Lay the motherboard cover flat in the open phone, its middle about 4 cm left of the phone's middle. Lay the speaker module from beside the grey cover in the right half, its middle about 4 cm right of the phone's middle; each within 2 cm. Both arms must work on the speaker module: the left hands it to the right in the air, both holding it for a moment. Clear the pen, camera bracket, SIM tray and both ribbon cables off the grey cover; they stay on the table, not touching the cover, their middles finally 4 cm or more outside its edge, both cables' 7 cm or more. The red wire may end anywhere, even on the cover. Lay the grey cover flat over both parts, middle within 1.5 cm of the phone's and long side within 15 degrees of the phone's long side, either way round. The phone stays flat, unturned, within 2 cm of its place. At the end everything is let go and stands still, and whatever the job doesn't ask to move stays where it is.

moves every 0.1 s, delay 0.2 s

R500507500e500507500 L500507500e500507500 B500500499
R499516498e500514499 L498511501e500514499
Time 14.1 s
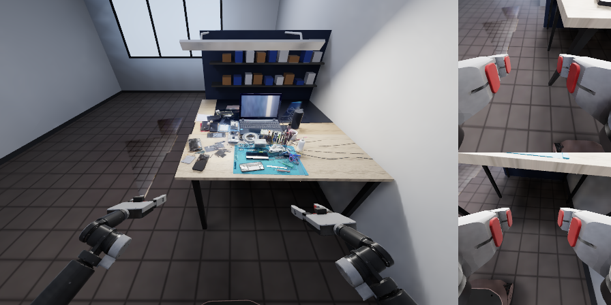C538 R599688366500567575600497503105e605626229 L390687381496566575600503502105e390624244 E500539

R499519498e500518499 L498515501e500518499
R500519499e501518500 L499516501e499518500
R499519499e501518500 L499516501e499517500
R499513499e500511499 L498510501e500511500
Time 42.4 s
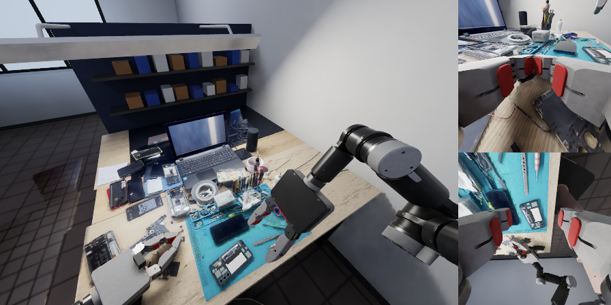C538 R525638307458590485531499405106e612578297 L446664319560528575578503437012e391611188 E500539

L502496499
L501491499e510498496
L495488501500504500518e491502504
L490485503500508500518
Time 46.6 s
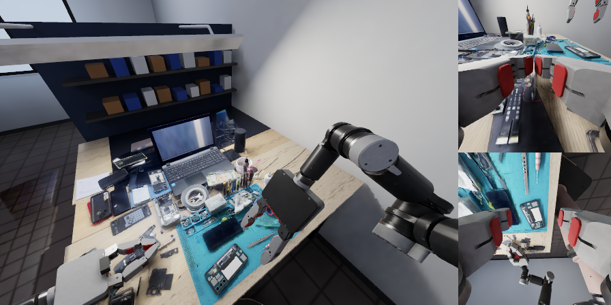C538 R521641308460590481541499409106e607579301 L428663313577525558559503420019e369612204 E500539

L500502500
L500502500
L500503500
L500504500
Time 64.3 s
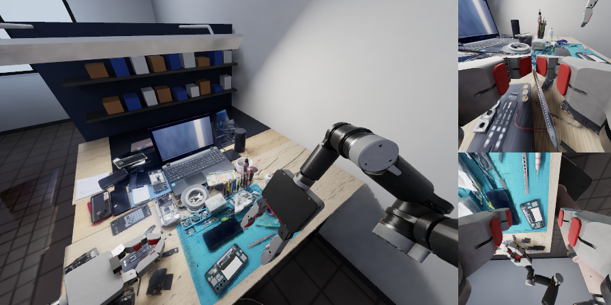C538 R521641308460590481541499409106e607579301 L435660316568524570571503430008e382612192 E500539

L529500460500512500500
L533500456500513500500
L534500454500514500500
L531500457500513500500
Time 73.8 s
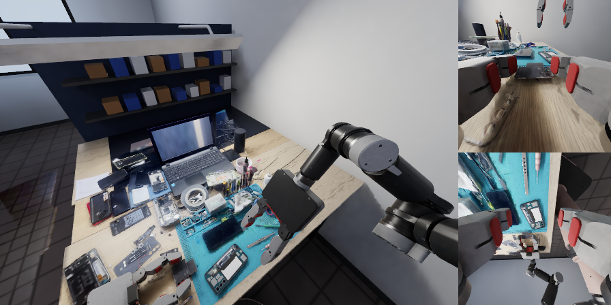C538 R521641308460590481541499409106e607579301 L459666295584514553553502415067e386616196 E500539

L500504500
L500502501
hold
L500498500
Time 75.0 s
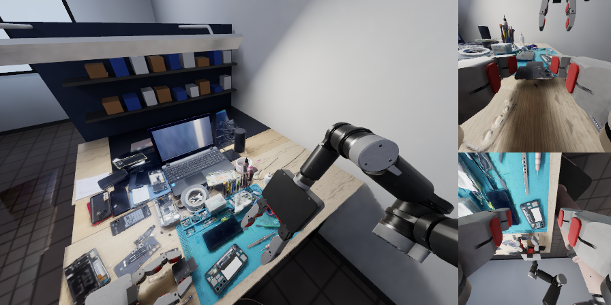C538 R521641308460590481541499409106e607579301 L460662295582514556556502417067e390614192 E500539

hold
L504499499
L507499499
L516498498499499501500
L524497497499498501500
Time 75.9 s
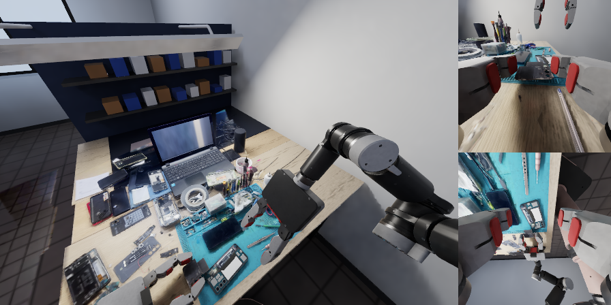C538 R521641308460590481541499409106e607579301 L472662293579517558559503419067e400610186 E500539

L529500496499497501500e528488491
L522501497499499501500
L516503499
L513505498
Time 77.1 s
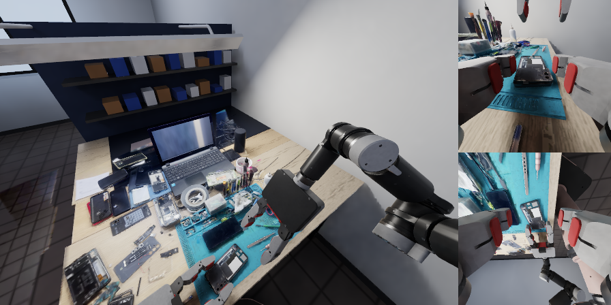C538 R521641308460590481541499409106e607579301 L491664291576520562562503422083e412606181 E500539

L489488500500500500510e486496493
L482486500500500500511
L467493509500500501505
L455499516
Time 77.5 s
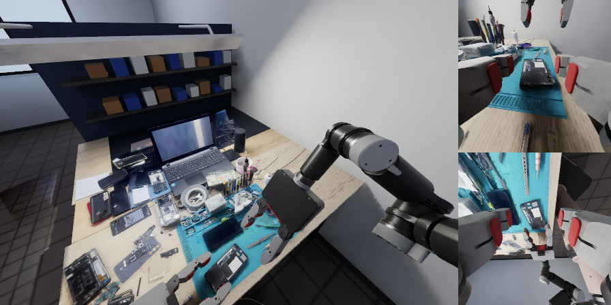C538 R521641308460590481541499409106e607579301 L487660292576520562563503422096e408605180 E500539

L447502521
L443502523500500500505
L444504522500501500508
L444504522501501501505
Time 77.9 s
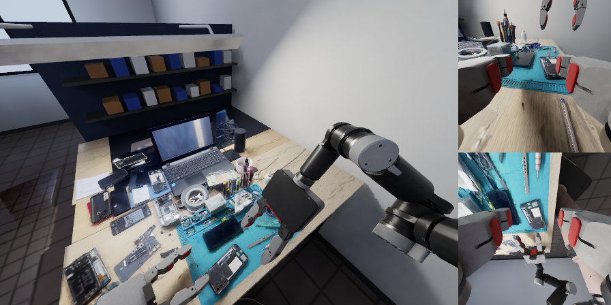C538 R521641308460590481541499409106e607579301 L467659298576521562563502422100e395608184 E500539

L456506518502510499500
L469509512503518496500
L478508509502516496500
L481508508501513497500
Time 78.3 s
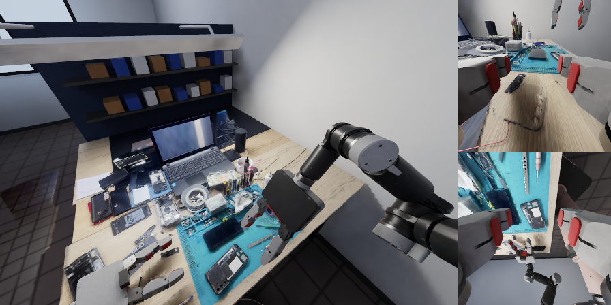C538 R521641308460590481541499409106e607579301 L448662304583518553554501416106e377613199 E500539

L488504507502509498500
L493501506501505499500
L497500503
hold
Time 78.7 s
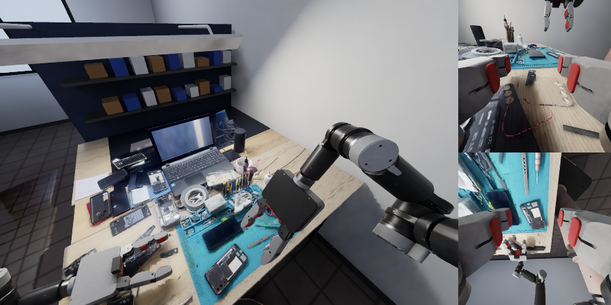C538 R521641308460590481541499409106e607579301 L441663308591512538538502408106e365616223 E500539

hold
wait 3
L499501500500500500460
L498503501501501500460
L498503502501502500469
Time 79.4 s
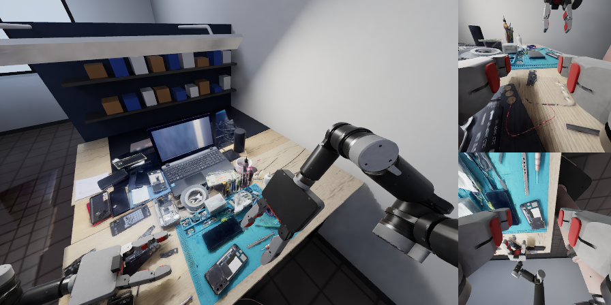C538 R521641308460590481541499409106e607579301 L440663308592512537538502407087e365616227 E500539

L498503503500501500474
L499503502500500501508
L500504500
L500504500
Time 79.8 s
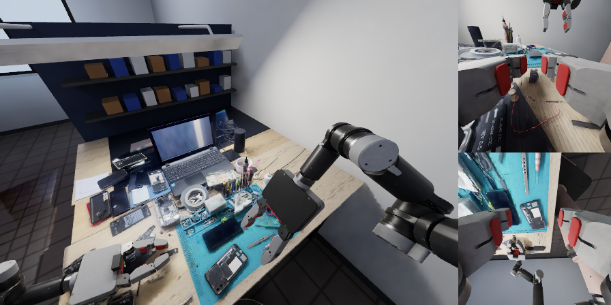C538 R521641308460590481541499409106e607579301 L440664309593511536536503407036e364616230 E500539

L500504500
L500505500
L500506500
L500505500
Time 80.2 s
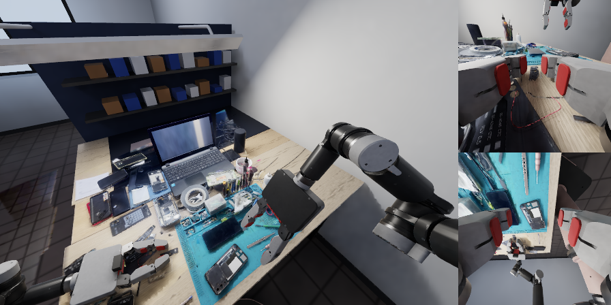C538 R521641308460590481541499409106e607579301 L439666309592512536536503407036e364616231 E500539

L500504500
L500502500
L500502500
hold
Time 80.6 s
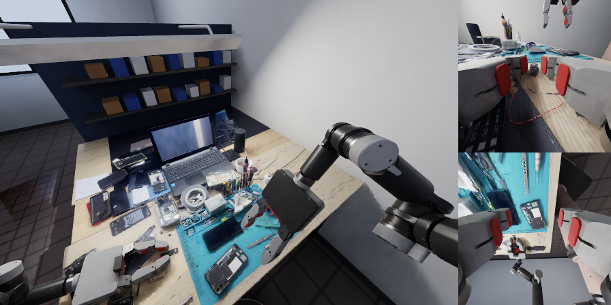C538 R521641308460590481541499409106e607579301 L439668309593512536536503407033e365616233 E500539

hold
hold
hold
hold
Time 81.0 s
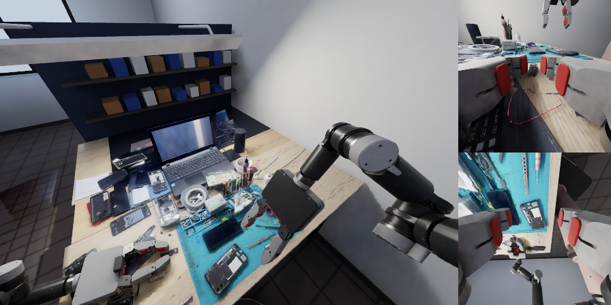C538 R521641308460590481541499409106e607579301 L440668309593512536536503407033e365616233 E500539

hold
L500501500500500500493
L500501500500500500493
L499500500499500500496
L499501500499500500495
L500501499500500500505
hold
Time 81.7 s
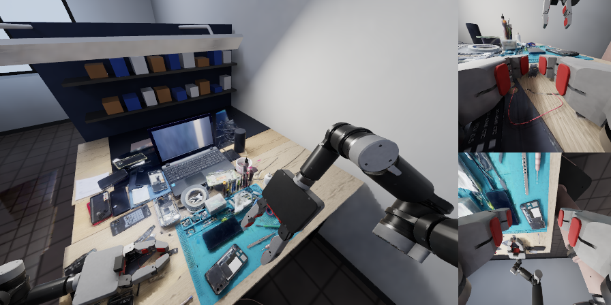C538 R521641308460590481541499409106e607579301 L440668309593512536536503407020e365616234 E500539

hold
hold
hold
hold
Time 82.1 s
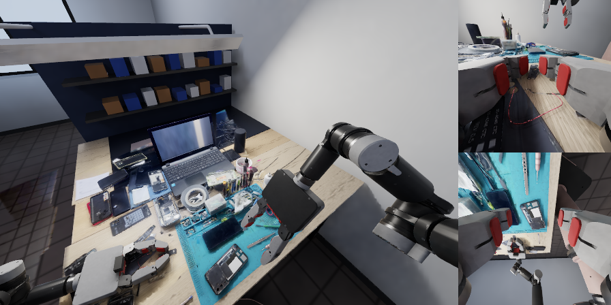C538 R521641308460590481541499409106e607579301 L440668309593512536536503407022e365617234 E500539

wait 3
L500498500
L500497500
L500496500
L500494500
L500494500
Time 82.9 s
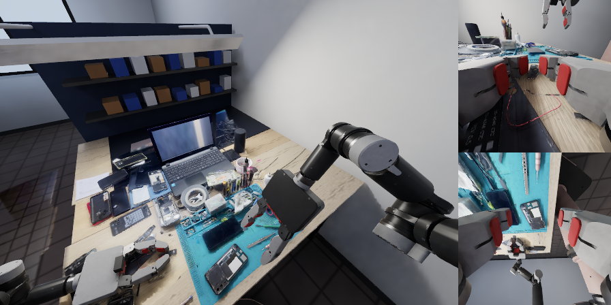C538 R521641308460590481541499409106e607579301 L440668308593512535535503406022e365616233 E500539

L500494500
L500495500
L500496500
L500498500
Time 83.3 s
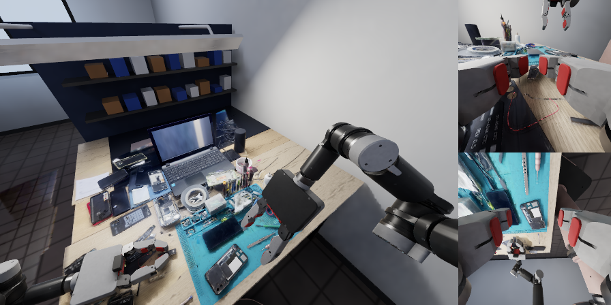C538 R521641308460590481541499409106e607579301 L440665308593512535535503406022e364616231 E500539

hold
hold
hold
R495501499500500501500 L502498498
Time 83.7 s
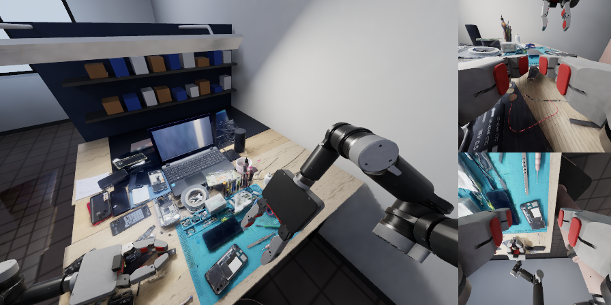C538 R521641308460590481541499409106e606579301 L440665308593512535535503406022e364616230 E500539

R490503497499500502500 L504497496501500499500
R479506495498500503500 L509495491501499498500
R471509494498500504500 L513493488500498497500
R460513491498500505500e475522494 L519491482501498496500
R451516489497501506500e469527490 L523490478501497496500
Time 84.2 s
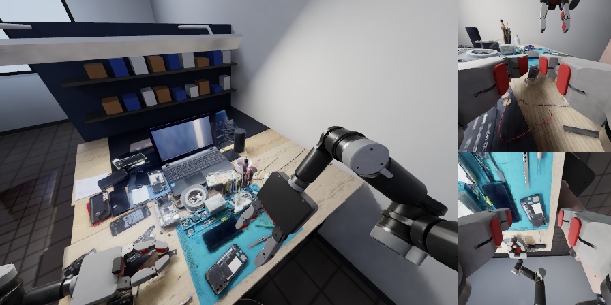C538 R514643307457588480541499409106e603581300 L442663306593510536536503407022e366617225 E500539

R446518487496501507500 L524490477501495497500
R445517487496500508500 L525490476501494498500
R447517487497500508500 L521494479500494499500
R448518487497501507500e468520483 L517497483500494499500
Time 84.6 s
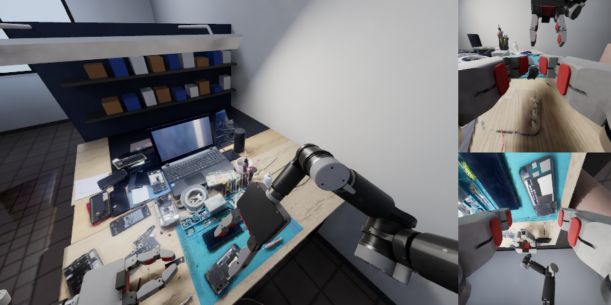C538 R493650302448582477539499408106e592590296 L453658297591505542542503409022e373617211 E500539

R457514490497501505500e470515484 L511498489500496499500
R466510490497500505500 L507499493
R477507494498500503500 L503499497
R485505496499500502500 Le506501498
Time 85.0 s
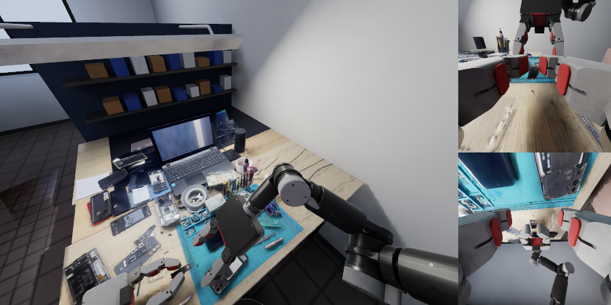C538 R473656297440576474539499408106e581597291 L459657292587503548548502413022e381616198 E500539

R493502498 Le506501499
hold
hold
hold
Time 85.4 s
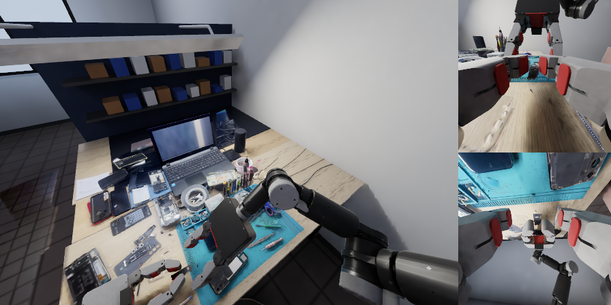C538 R467658296438574473539499408106e578598289 L459657291587504549549502413022e383616198 E500539

R500501500500500500460
R499502499500500500460
R498506497500500500470
R497509497500500500472
R497509497
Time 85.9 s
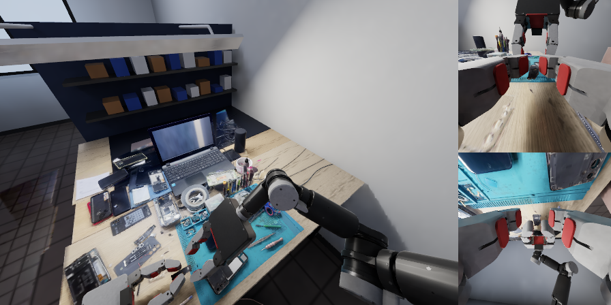C538 R467659296438574473539499408054e578598289 L459657291587504549549502413022e383616198 E500539

R497509496
R497507497
R498504498
R499502499
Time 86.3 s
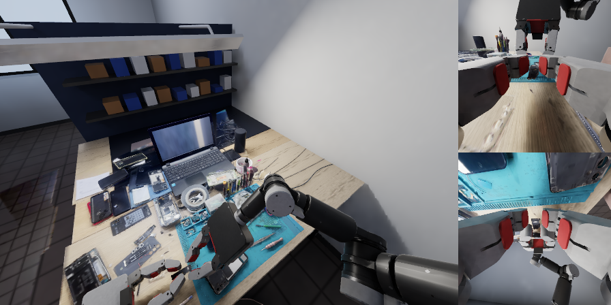C538 R466663295438574473539499408037e577599288 L459657291587504549549502413022e383616198 E500539

hold
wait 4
R501500500500500500493
R500500500499500500493
R500500501500500500495
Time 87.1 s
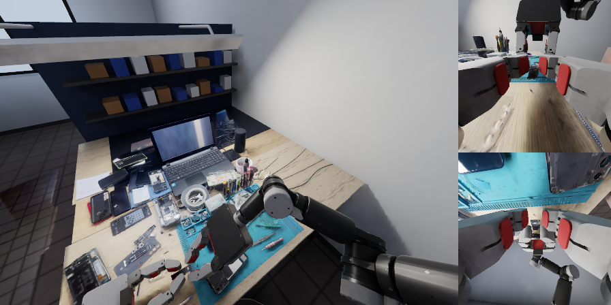C538 R466663294438574473539499408033e577600287 L459657291587504549549502413022e383616198 E500539

R500500500
R499500499
R499502500
R499502500500500500494
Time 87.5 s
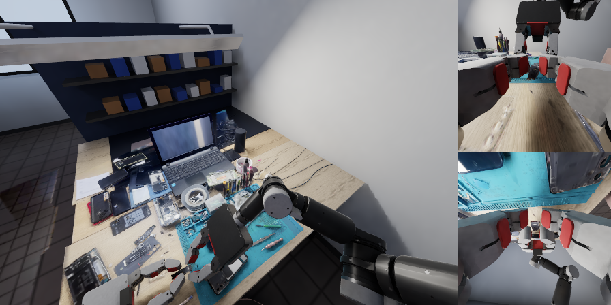C538 R465664294438574473539499408024e577600287 L459657291587503549549502413022e383616198 E500539

R499502500500500500494
R499502500
R499501499
R499501500
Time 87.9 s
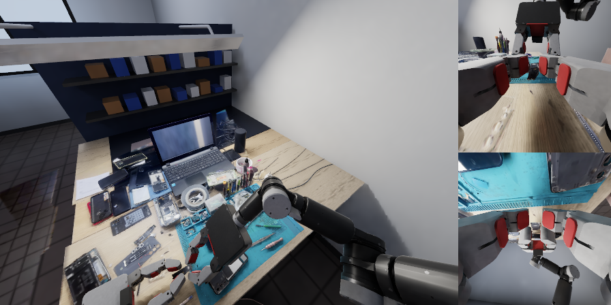C538 R465664294438574473539499408017e576600287 L459656291587503549549502413022e383616198 E500539

hold
hold
hold
hold
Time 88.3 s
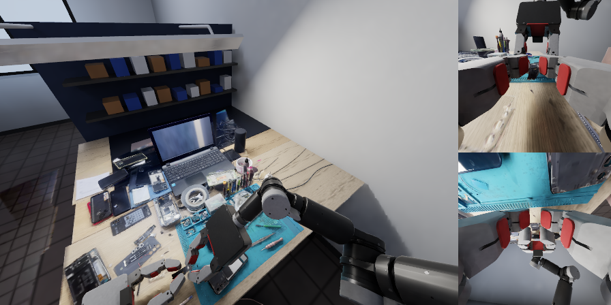C538 R465665294438574473539499408018e576600287 L459657291587504549549502413022e383616198 E500539

hold
R500499500500500500505
R501498500500500500505
R502498501500500500510
R502498501500501500511
R500498500
R499497500
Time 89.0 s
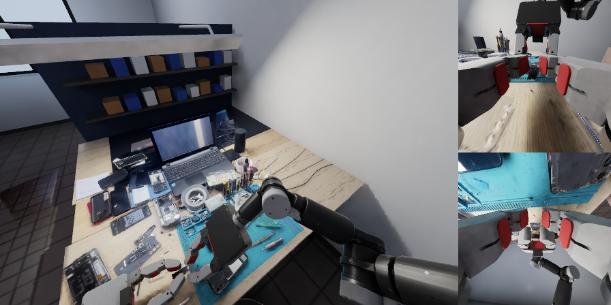C538 R465664294438574473539499408030e576600287 L459657291587504549549502413022e383616198 E500539

R499498500
R498498500
R498499499500500500495
R500500500500500500494
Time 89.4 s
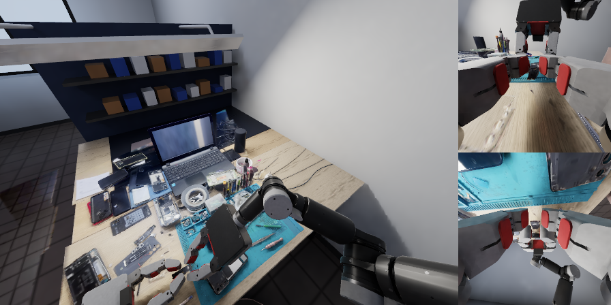C538 R465663294438573473538499408031e577600287 L459657291587504549549502413022e383616198 E500539

R500501500
R499502500
R499502499500500499494
R499502499500500500493
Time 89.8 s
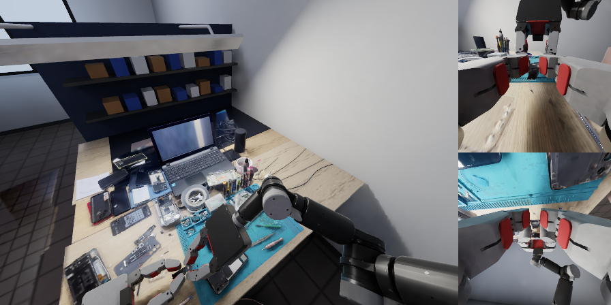C538 R464663294438574473538498408025e576600287 L459657291587504549549503413022e383616198 E500539

R498501499
R498502500
hold
hold
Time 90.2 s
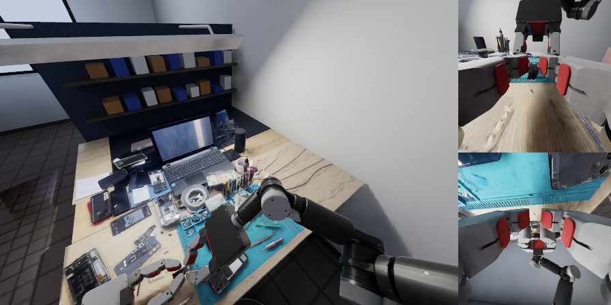C538 R464664294438574473538499408017e576600287 L459657291587504549549503413022e383616198 E500539

hold
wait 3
L500500500500500500508
L500500500500500500508
L499500500500500500511
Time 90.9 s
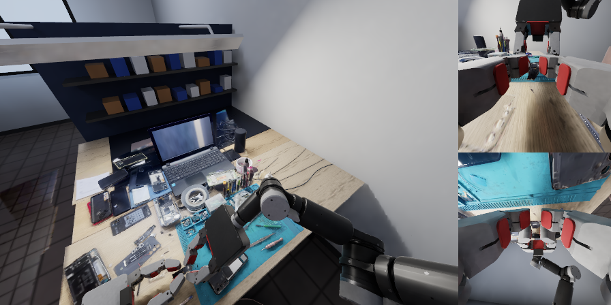C538 R464664294438574473539499408017e575600287 L459657291587504549549503413023e383616198 E500539

L499500499500500500508
R503500501500499499500 L495500497
R507500501 L491500496
R516498505501497498500 L481500492500500500505
